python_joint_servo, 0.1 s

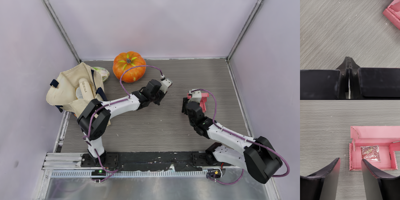R joints 36 61 22 11 34 15, 295 -201 114, 92 -2 -38, -1 -100 3, 40. L joints -46 104 70 -4 -3 1, 343 -42 108, 56 -53 -63, -71 -70 -4, 0. Camera -168 12 962, 50 1 -87, -1 -100 -2
right.servo_j([0.629, 1.064, 0.382, 0.199, 0.595, 0.260])
right.gripper.move(0.040)
left.servo_j([-0.798, 1.821, 1.216, -0.077, -0.044, 0.022])
left.gripper.move(0.000)

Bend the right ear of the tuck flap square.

right.servo_j([0.614, 1.073, 0.417, 0.205, 0.601, 0.262])
